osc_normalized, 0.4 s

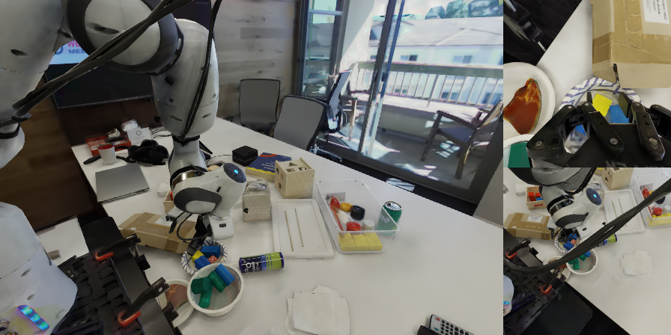R 370 59 65, -24 41 -88, 85 52 1, 45. Camera 134 -514 655, 58 68 -46, 75 -66 -2

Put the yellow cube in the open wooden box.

[0.000, 0.000, 0.000, 0.000, 0.000, 0.000, -0.01]
